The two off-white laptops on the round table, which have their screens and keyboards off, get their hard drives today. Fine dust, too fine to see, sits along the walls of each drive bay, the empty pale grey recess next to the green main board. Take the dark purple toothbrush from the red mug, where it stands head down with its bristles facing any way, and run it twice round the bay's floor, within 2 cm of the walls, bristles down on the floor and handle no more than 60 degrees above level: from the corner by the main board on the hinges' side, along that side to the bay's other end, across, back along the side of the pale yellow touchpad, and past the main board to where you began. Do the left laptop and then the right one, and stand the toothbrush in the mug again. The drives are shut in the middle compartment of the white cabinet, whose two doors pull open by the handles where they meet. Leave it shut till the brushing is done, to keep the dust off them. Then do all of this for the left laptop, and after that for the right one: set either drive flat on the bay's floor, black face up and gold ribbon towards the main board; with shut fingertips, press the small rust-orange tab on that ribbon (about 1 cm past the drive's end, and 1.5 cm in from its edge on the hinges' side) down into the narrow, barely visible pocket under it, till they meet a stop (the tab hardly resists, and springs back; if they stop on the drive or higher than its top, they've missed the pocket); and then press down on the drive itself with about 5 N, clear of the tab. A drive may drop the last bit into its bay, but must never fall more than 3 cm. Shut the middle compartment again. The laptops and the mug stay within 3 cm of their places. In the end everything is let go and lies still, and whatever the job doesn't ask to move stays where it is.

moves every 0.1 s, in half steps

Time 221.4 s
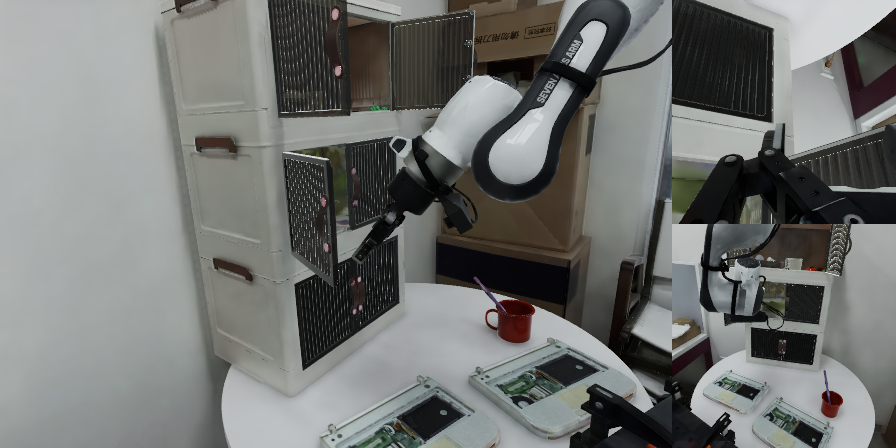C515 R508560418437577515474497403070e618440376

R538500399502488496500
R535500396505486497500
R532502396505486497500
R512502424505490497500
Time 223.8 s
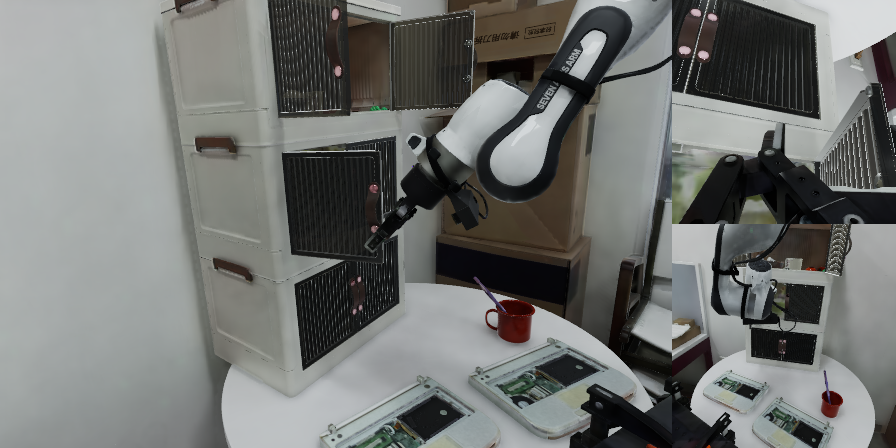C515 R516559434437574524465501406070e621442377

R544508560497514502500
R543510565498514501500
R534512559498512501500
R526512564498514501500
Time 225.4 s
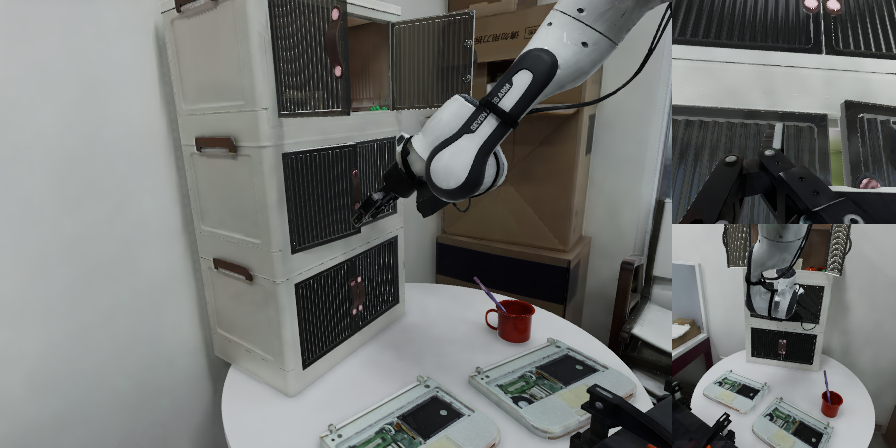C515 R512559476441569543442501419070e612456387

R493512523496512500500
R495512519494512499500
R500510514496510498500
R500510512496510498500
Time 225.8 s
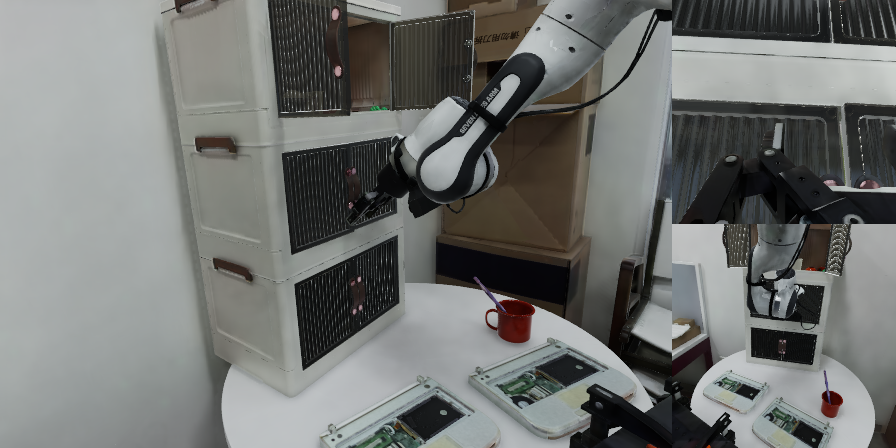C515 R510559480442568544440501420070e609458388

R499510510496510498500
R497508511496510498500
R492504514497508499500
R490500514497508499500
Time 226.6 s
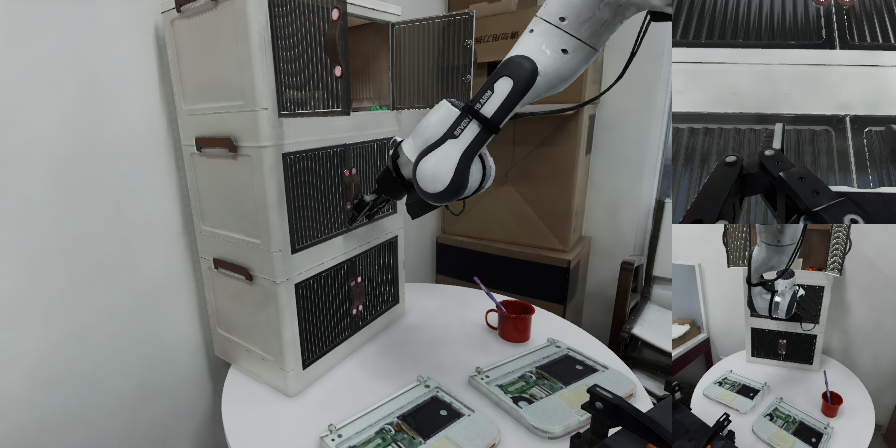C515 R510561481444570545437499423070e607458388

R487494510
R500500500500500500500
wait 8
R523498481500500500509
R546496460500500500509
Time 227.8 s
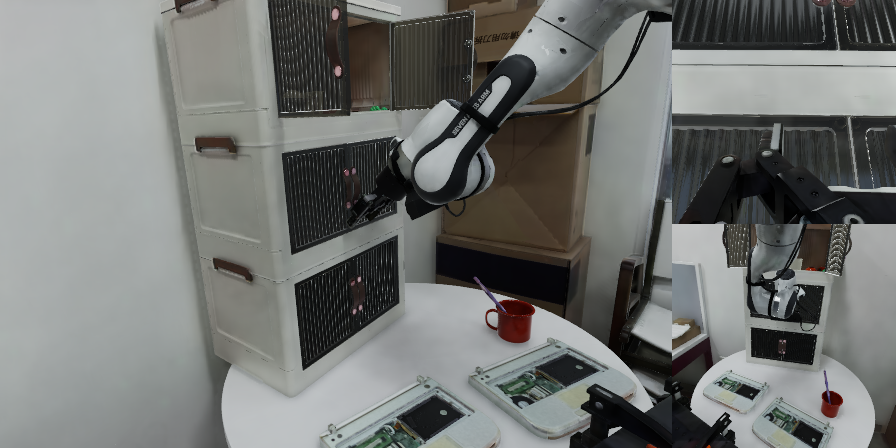C515 R510561481444570545436499423076e607458388

R564496444500500500506
R568498439
R574494433498500497508
R572490434498500497508
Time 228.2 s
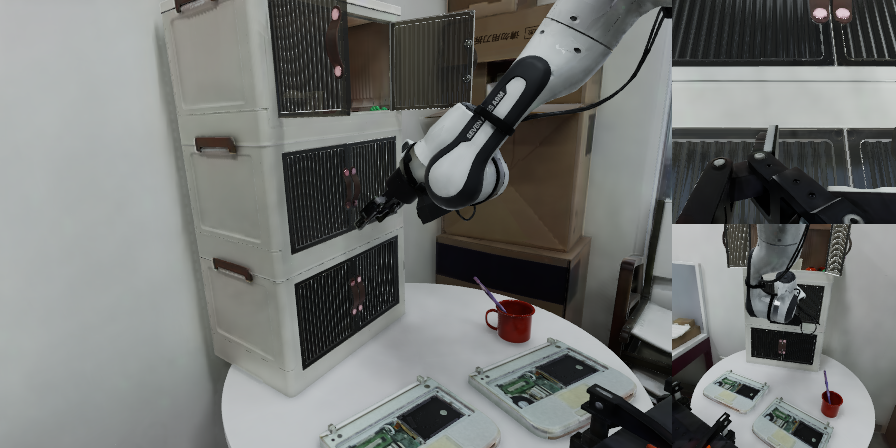C515 R516562477443568545437498423083e611457387

R568488435498500497508
R563488438
R556488439
R551488445
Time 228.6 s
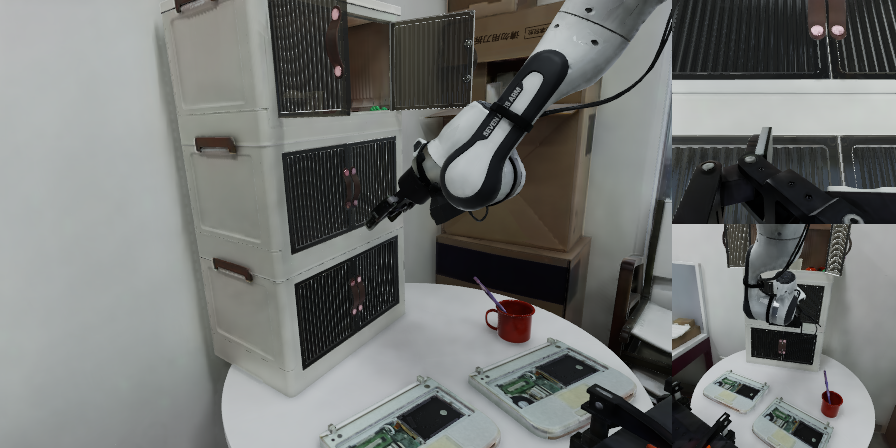C515 R521561473443568545437498423087e614454386

R546488448
R543490452
R543490452
R544490454
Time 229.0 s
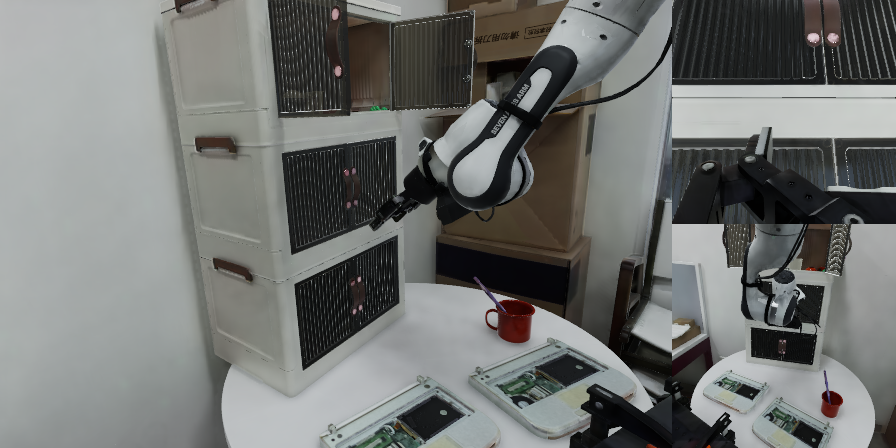C515 R523561471442568545437498423087e615452385

R540490459
R536492463
R533492466
R529492468
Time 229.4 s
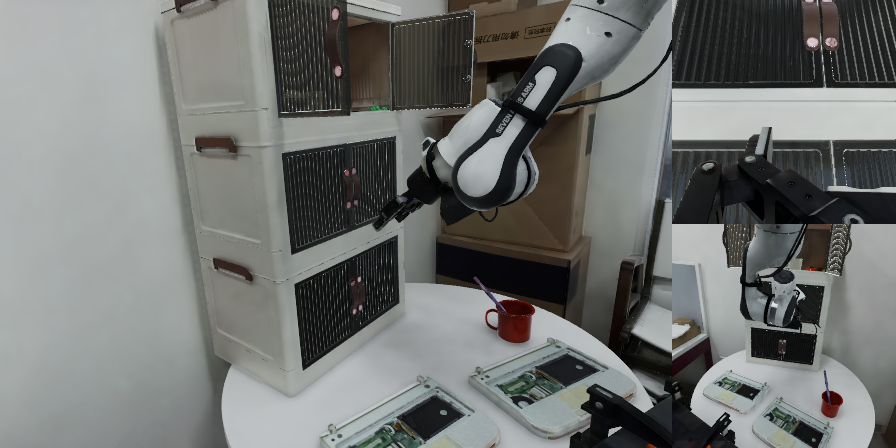C515 R524561470443568545437498423087e616451384

R528492469
R529492470
R527494471
R522498475
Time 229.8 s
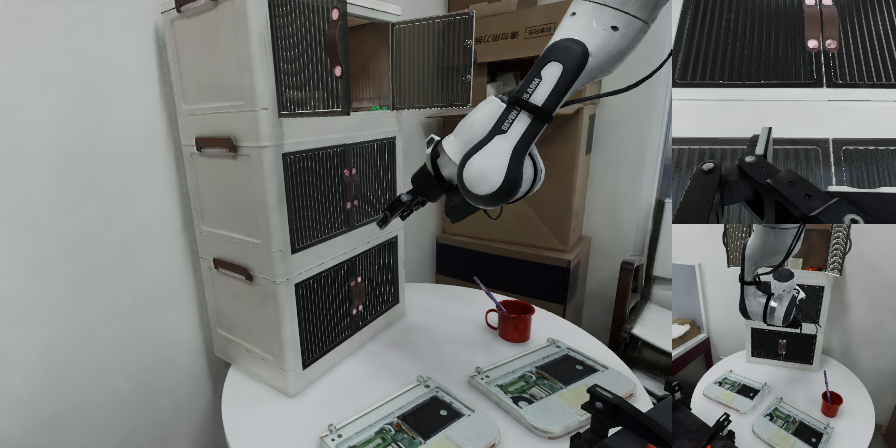C515 R527560468443569545437499423087e616449383

R512500478
R503502486
R496504493
R496504500
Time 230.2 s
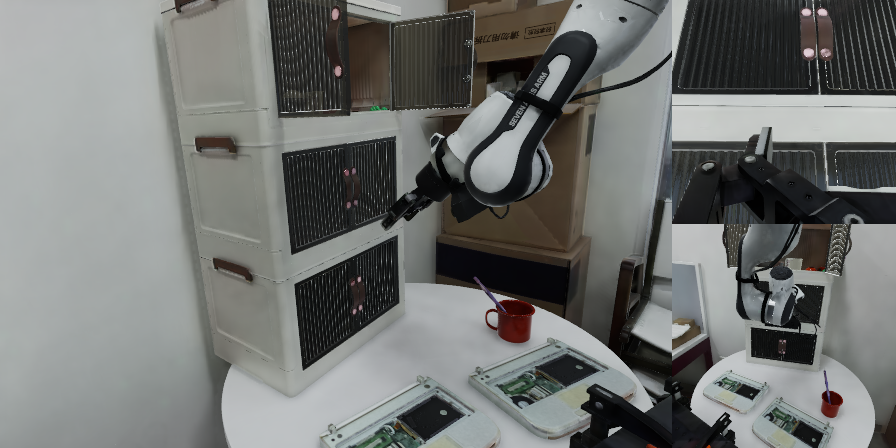C515 R528560465444570545437499423087e616446381

R495504503
R494502506
R494502506
R494502506
R494502506
R494502506
R494502506
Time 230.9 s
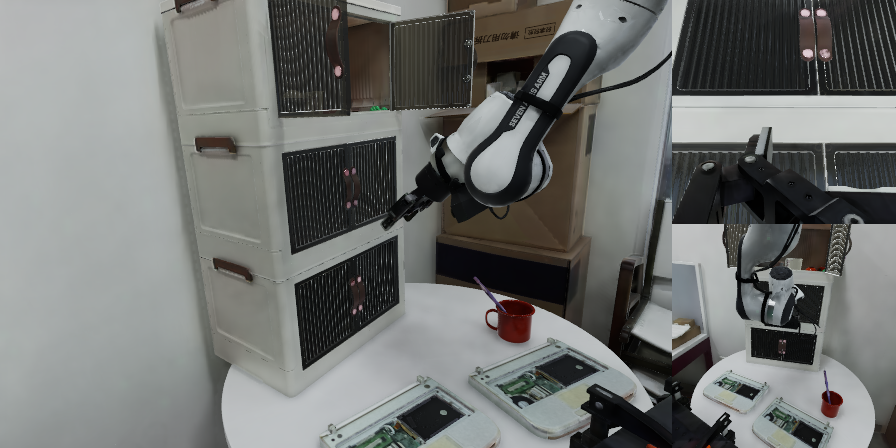C515 R528560465444570545436498423087e616446381

R495502508
R496502505
R498504504
R498504501
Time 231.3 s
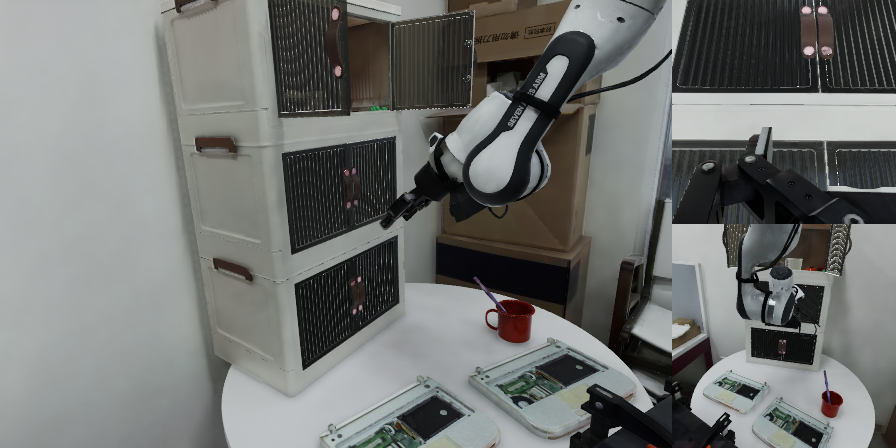C515 R528559466444570545436499423087e616446381

R498506501
hold
hold
hold
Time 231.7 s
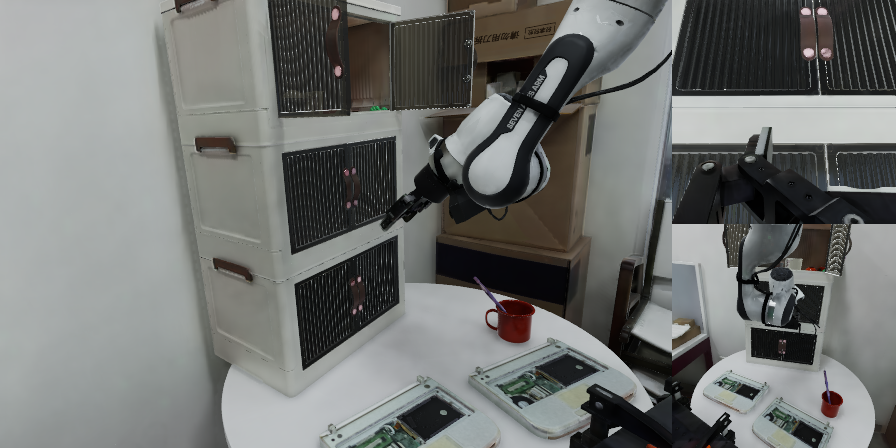C515 R528560466444570545436498423087e616447382

hold
hold
hold
hold
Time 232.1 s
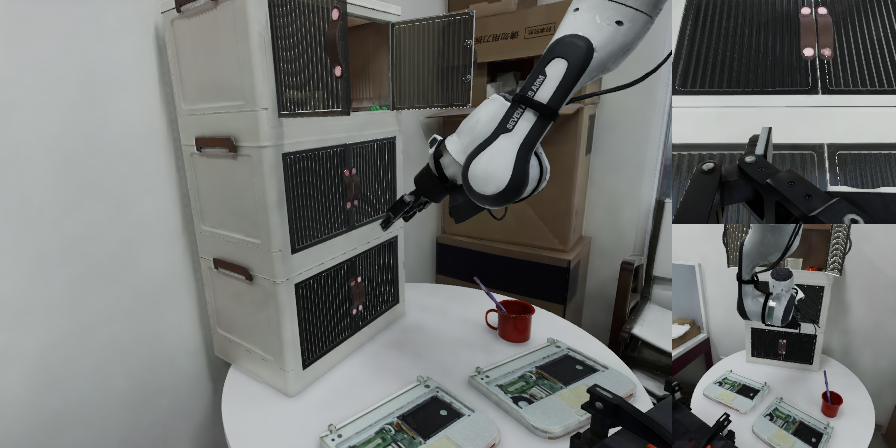C515 R528560466444570545436498423087e616447382

hold
hold
hold
hold
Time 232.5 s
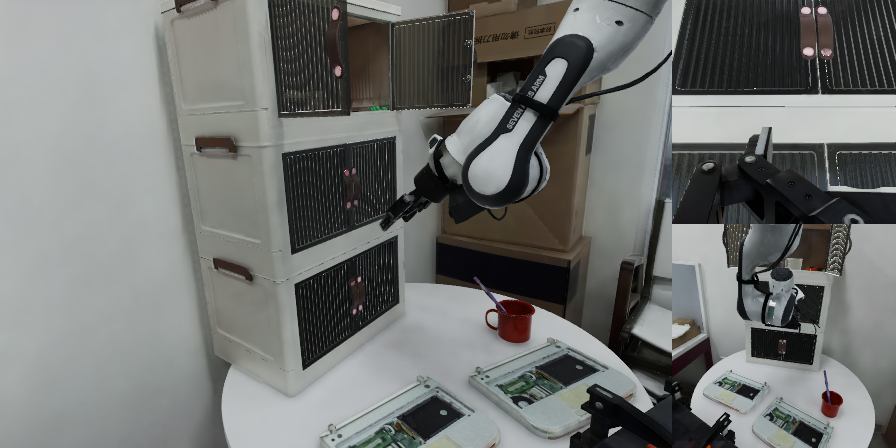C515 R528560466444570545436498423087e616447382

hold
hold
hold
hold
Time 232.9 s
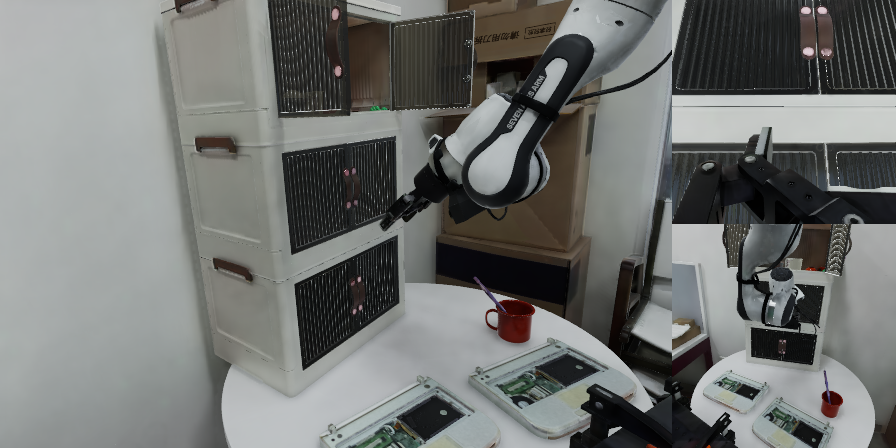C515 R528560466444570545436498423087e616447382

done
